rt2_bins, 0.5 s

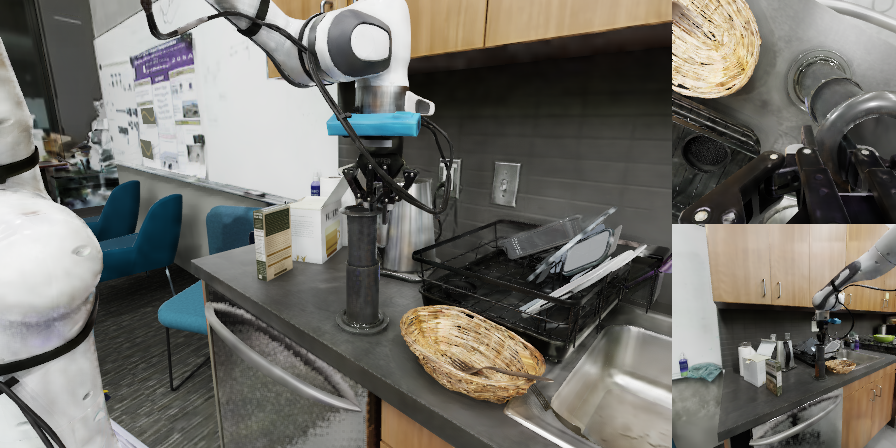R 467 -191 217, 0 0 -100, -17 99 0, 20. Camera -143 -478 388, 82 51 -27, 52 -85 -1

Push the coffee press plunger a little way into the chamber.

0 128 128 128 128 128 128 254
